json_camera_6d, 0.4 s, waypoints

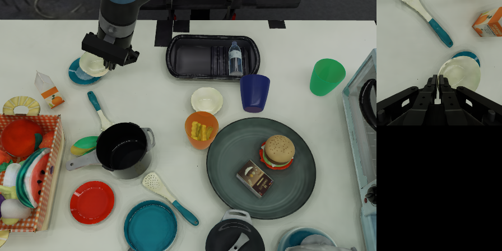R -198 -158 835, -30 37 88, -92 -36 -16, 4. Camera 743, 0 -47 -88
{"arm": {"position": [-0.198, -0.158, 0.835], "rotation": [-0.257, 0.856, -0.448, -0.919, -0.360, -0.160], "gripper": 0.004}}

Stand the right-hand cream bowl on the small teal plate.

{"arm": {"position": [-0.243, -0.173, 0.855], "rotation": [-0.254, 0.853, -0.455, -0.919, -0.360, -0.162], "gripper": 0.000}}
